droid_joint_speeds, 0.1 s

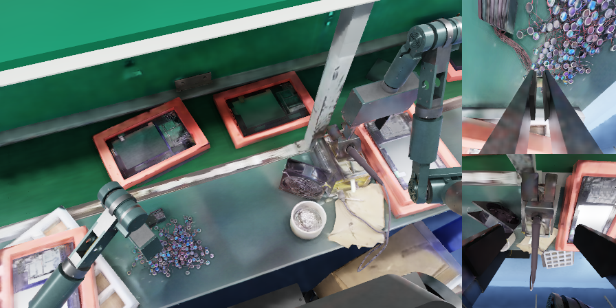R joints -57 72 99 -114 20 147 -2, 430 -409 235, 2 1 -100, 2 -100 -1, 80. L joints -110 -89 145 -107 -21 118 1, 380 183 60, -3 1 -100, -89 -45 2, 6. Camera 63 51 950, 48 -16 -86, -31 -95 0

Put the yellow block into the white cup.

[0.00, 0.00, 0.00, 0.00, 0.00, 0.00, 0.00, 0.00, 0.00, -0.30, 0.08, 0.05, -0.11, -0.31, 0.19, 0.98]
